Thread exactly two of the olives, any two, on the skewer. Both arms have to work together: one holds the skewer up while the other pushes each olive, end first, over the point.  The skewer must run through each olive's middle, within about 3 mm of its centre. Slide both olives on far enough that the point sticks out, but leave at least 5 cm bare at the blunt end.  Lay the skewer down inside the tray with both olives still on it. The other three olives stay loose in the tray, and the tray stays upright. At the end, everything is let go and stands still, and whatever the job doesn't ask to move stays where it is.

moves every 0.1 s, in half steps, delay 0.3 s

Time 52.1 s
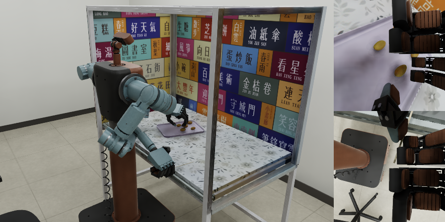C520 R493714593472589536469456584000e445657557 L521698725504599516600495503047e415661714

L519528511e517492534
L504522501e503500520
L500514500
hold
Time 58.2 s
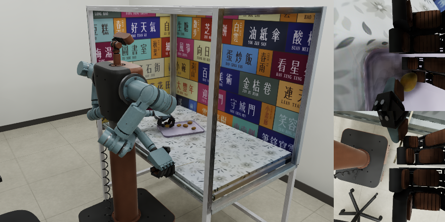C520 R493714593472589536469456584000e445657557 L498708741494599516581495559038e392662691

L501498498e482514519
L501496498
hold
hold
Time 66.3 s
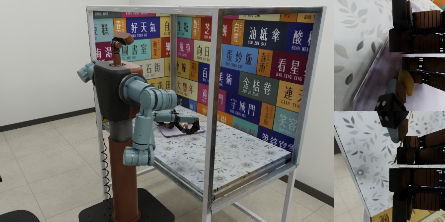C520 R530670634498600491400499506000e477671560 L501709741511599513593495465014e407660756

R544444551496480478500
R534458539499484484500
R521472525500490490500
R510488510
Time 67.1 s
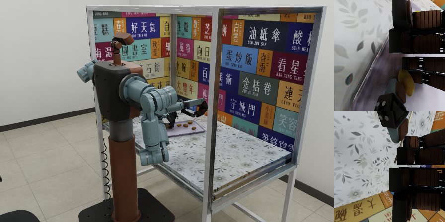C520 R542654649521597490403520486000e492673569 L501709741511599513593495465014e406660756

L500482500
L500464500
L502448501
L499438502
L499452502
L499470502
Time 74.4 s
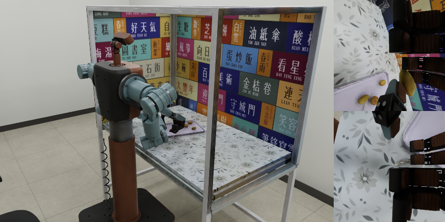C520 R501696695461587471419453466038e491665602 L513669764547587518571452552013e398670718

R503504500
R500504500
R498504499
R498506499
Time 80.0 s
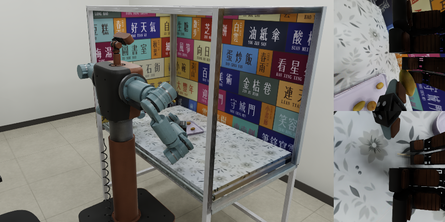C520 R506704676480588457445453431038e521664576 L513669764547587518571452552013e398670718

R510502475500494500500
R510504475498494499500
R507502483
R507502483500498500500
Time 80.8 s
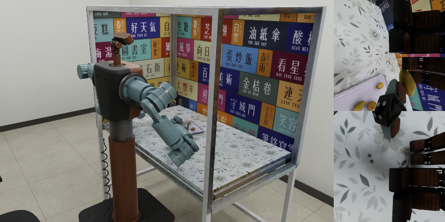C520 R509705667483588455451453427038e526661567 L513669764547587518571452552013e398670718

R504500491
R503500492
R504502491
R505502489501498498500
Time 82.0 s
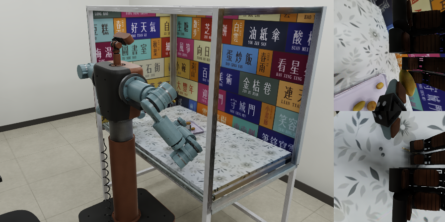C520 R512705661485588454454453425038e529658559 L513669764547587518571452552013e398670718

R503500495
R501500496
R501500496
R502502497500498500500
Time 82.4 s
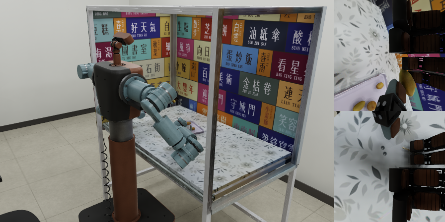C520 R512705660485588454454453425038e530657558 L513669764547587518571452552013e398670718

R502502497
R502500494
R502500494
R502500497
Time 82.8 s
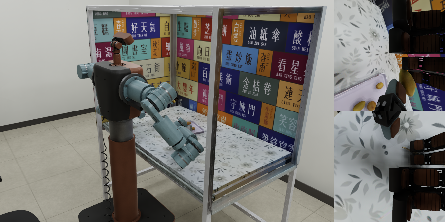C520 R513705659486588455454453424038e530657557 L513669764547587518571452552013e398670718

R502500497
hold
R500502500
R500502500
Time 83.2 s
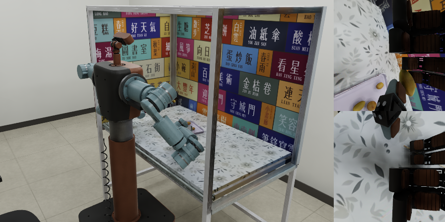C520 R513705658486588454454453425038e530657557 L513669764547587518571452552013e398670718

R498502499
R500500500
R500500500
hold
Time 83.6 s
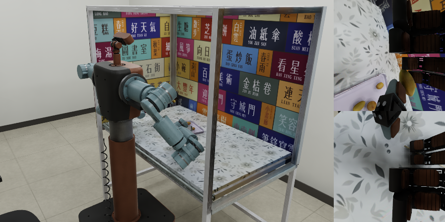C520 R513706658486588454454453424038e530656556 L513669764547587518571452552013e398670718

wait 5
R500478503
R501454506500504500500
R512466535501526498500
R517486562500546500500
R514496569502550501500
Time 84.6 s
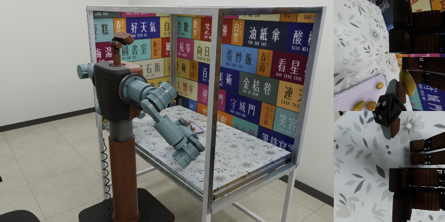C520 R514702658486587453453453425038e529658560 L513669764547587518571452552013e398670718

R515502572503550500500
R514504569502548501500
R513502571502548501500
R509502553500536500500
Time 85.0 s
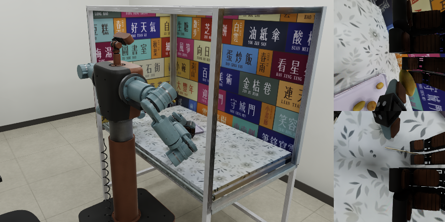C520 R518700672470588463428453449038e521663574 L513669764547587518571452552013e398670718

R504500535500522500500
R503500517500510500500
hold
hold
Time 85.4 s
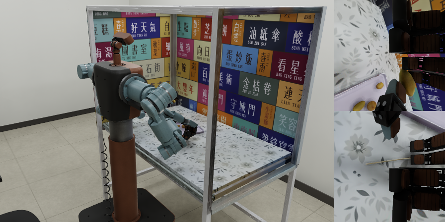C520 R521701683460588474417453471038e513665589 L513669764547587518571452552013e398670718

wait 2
R497502500
R497504500
R499504502
R499504502
R497504500
R497506500
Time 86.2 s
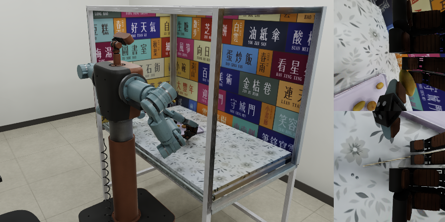C520 R521701684459588474416453472038e512665591 L513669764547587518571452552013e398670718

R497506500
R497504500
R497504500
R497504500
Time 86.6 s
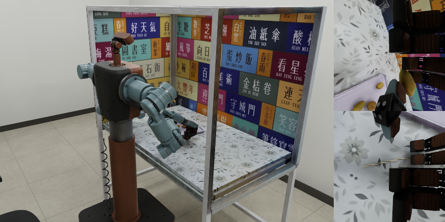C520 R521702684459588474416453472038e511665591 L513669764547587518571452552013e398670718

R497504500
R500506500
R499506502
R497504500
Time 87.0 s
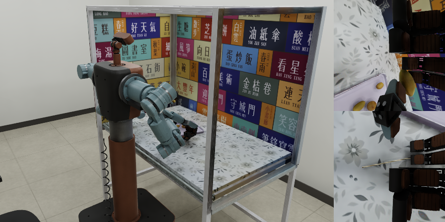C520 R520703684459588474416453472038e511665591 L513669764547587518571452552013e398670718

R497504500
R497504500
R498504499
R500506500
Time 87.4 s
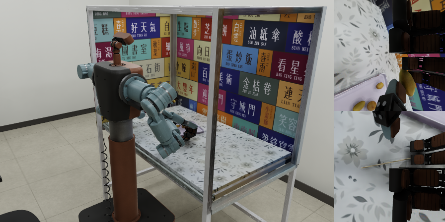C520 R520704684459588474416453472038e511665591 L513669764547587518571452552013e398670718

R499506502
R497504500
R498504499
R500506500
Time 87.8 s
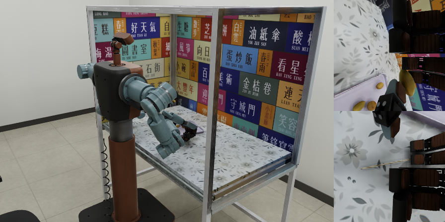C520 R520705685459588474416453472038e510665591 L513669764547587518571452552013e398670718

R500506500
R500504500
R500504500
R500500500
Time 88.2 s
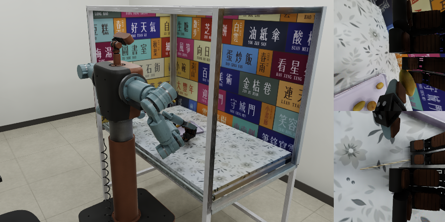C520 R519706685459588474416453472038e510666591 L513669764547587518571452552013e398670718

R500500500
hold
hold
hold
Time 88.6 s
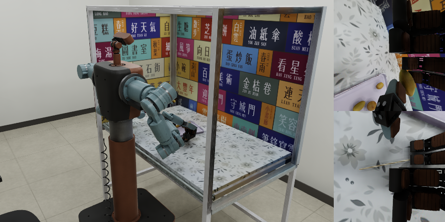C520 R520706685460588474416453472038e510666590 L513669764547587518571452552014e398670718

R500502500
R498502496
R494502491
R490502486
R488500482
R486502478
R486502475500496500500
R486502475500494500500
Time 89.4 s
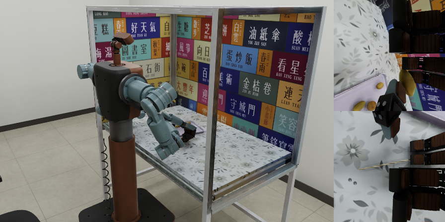C520 R518706682459588475416453472038e509667588 L513669764547587518571452552013e398670718

R487502476500496500500
R492502484
R490502483500494500500
R489502477500488500500
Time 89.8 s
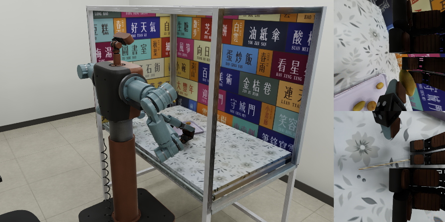C520 R515706677460588474417453469038e509668583 L513669764547587518571452552013e398670718

R490502473499488502500
R490502473499490502500
R493502483500492500500
R493502483500492500500
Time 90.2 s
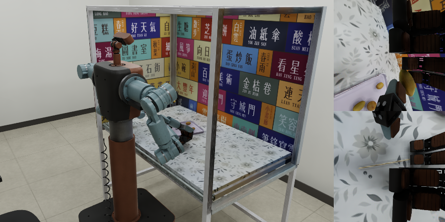C520 R513706673462588471420453463038e510668578 L513669764547587518571452552014e398670718

R490500476500490500500
R490502473500488500500
R491502474500490500500
R496502482500494500500
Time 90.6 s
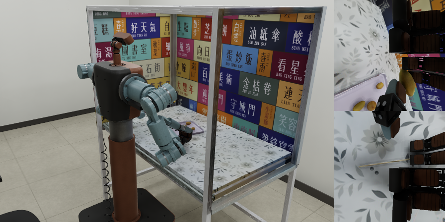C520 R511706668464588468422453458038e511668572 L513669764547587518571452552014e398670718

R494502481500492500500
R494502474500490500500
R494502471500488500500
R493502473500488500500
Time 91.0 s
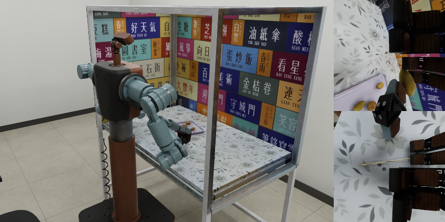C520 R509706664467588466426454452038e513668566 L513669764547587518571452552014e398670718

R496502482499494502500
R497502480497496500500
R495500477500494500500
R495500477500494500500
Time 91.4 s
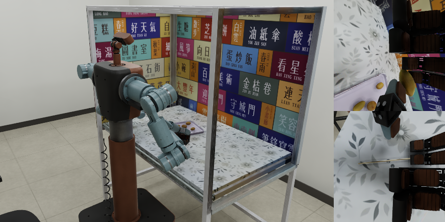C520 R508706659469588464430453446038e515666559 L513669764547587518571452552014e398670718

R497502476498494499500
R495502479500494500500
R497502488
R498502489
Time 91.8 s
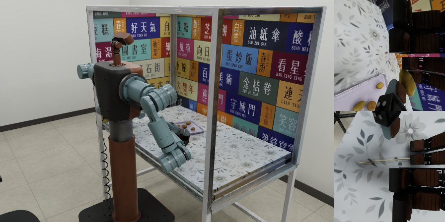C520 R507706654471588462432453443038e516665555 L513669764547587518571452552014e398670718

R498502486
R496502485
R498500486
R498502486
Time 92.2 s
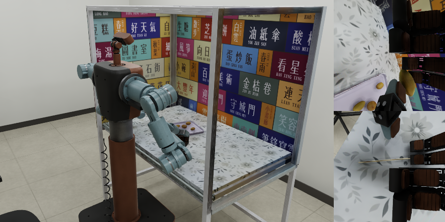C520 R506706651472588462433454442038e516664551 L513669764547587518571452552014e398670718

R498502489
R499500492
R497502490
R497502490
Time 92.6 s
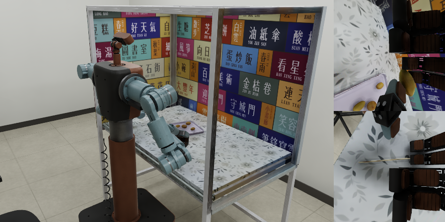C520 R506706648472588462433453442038e515663548 L513669764547587518571452552014e398670718

R499502492
R499500494
R499500494
R499502494
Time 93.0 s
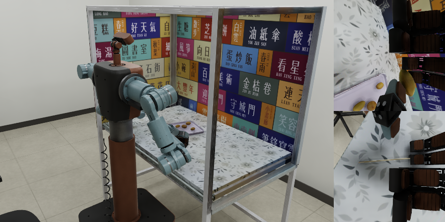C520 R505706647472588462433454442038e515663547 L513669764547587518571452552014e398670718

R498502496
R496502495
R499500494
R499500494
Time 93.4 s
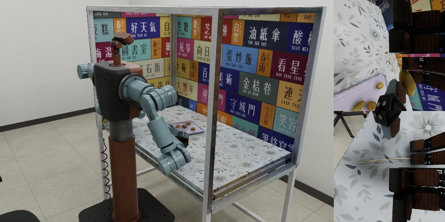C520 R505706646472588462433454442038e515663546 L513669764547587518571452552014e398670718

R499502494
R499502494
R499502494
R498500496
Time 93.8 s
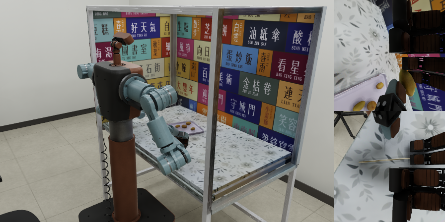C520 R505706645472588462433453442038e514662545 L513669764547587518571452552014e398670718

R498500496
R498500496
hold
hold
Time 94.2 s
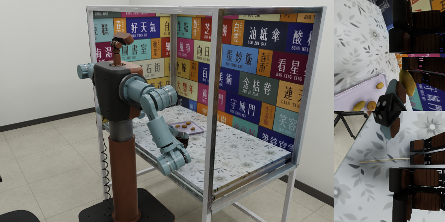C520 R504706644472588462433453442038e514662544 L513669764547587518571452552014e398670718

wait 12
R499502494
R498502489
R496500482
R494500478
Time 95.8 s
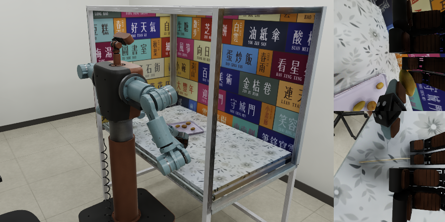C520 R504706643472588462433454442038e514662542 L513669764547587518571452552014e398670718

R493502475
R493502473
R494500471
R494500471
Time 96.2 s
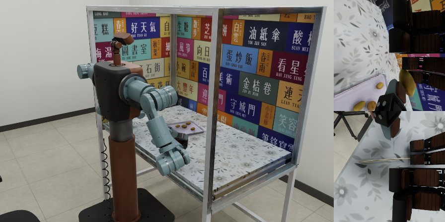C520 R503706639472588462433454442038e513660538 L513669764547587518571452552014e398670718

R495502477
R495504477
R494504474500504500500
R493502473
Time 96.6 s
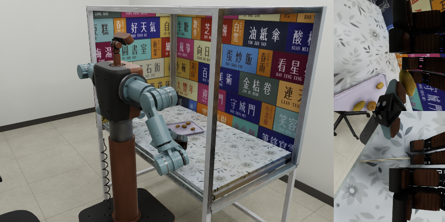C520 R502706633472588462433454442038e511657532 L513669764547587518571452552014e398670718

R491502471498504499500
R494502478
R493500483499512502500
R492500480499522502500
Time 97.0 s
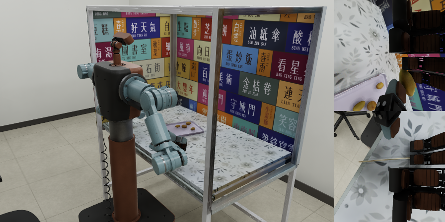C520 R500706628471588463431454444038e508654527 L513669764547587518571452552014e398670718

R490502483500518500500e454506489
R489502487500518500500e454506492
R488502486499520502500
R489500487499516502500
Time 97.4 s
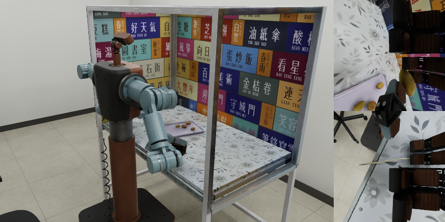C520 R500706624467588467425454453038e502654525 L513669764547587518571452552014e398670718

R494500491500510500500
R493500493500510500500
R491500491500514500500
R491500491500514500500
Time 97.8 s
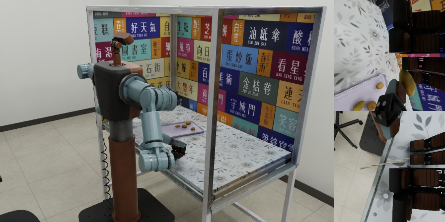C520 R498706622462588471420453463038e494655524 L513669764547587518571452552014e398670718

R493502493500510500500
R493500493500510500500
R496500495499506502500
R495500497499504502500
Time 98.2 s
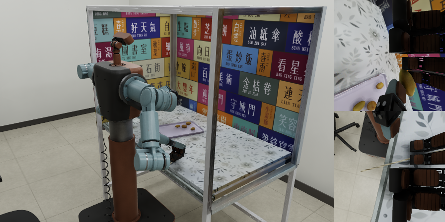C520 R497706620460588475416454471038e490656524 L513669764547587518571452552014e398670718

R495500497500508500500
R495500497500508500500
R495500497500506500500
R495500497500506500500e480498498
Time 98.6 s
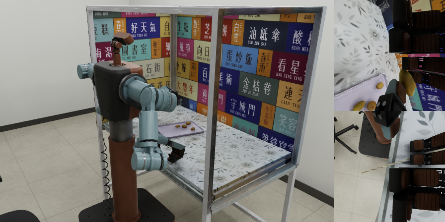C520 R496706618458588477415453476038e487656524 L513669764547587518571452552014e398670718

R495502497500506500500e480498498
R495502497
R498500496500504500500
R498500496500506500500
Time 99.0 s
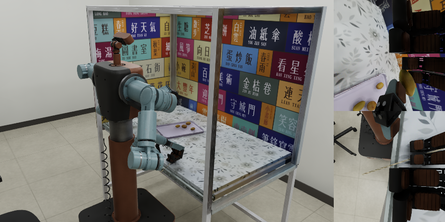C520 R495706618457588479414454480038e484656524 L513669764547587518571452552014e398670718

R497500498500506500500
R495500497500506500500
R495500497500506500500
R497500498499506502500
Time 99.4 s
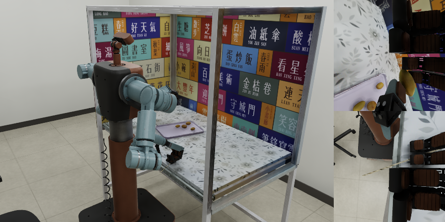C520 R495706617457588481413454483038e481656525 L513669764547587518571452552014e398670718

R497500498
R497500498500504500500
hold
hold
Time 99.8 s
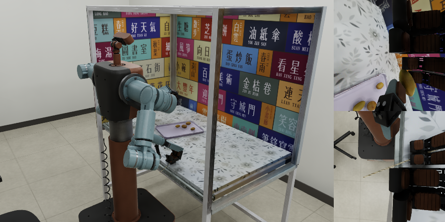C520 R494706616455588482413453487038e479656525 L513669764547587518571452552014e398670718

hold
hold
hold
hold
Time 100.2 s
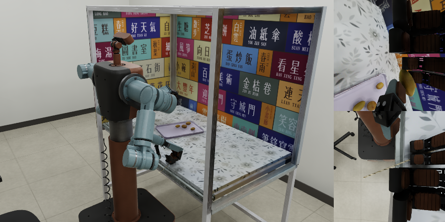C520 R494706616455588483412453488038e479656525 L513669764547587518571452552014e398670718

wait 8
R501502498
hold
R504500498500506500500
R505500496500514500500
R506500495500514500500
R506500495500512500500
R505500496500510500500
